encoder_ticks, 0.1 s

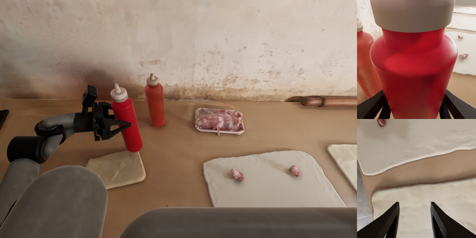R joints -49 108 -77 -92 11 -31 -49, 238 -500 130, 4 25 -97, 99 -15 1, 37. L joints 26 43 36 -128 36 17 -80, 441 223 187, 33 -92 -22, -94 -35 2, 51. Torso joints 707. Base. Camera 65 61 573, 70 0 -72, 0 -100 0
1494,3280,1172,1007,2169,1698,1494,37,2346,2534,2453,592,2456,2239,1142,51,707,0,0,2048

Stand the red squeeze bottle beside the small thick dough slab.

1494,3280,1172,1007,2169,1698,1494,37,2360,2539,2453,573,2459,2234,1128,43,707,0,0,2048
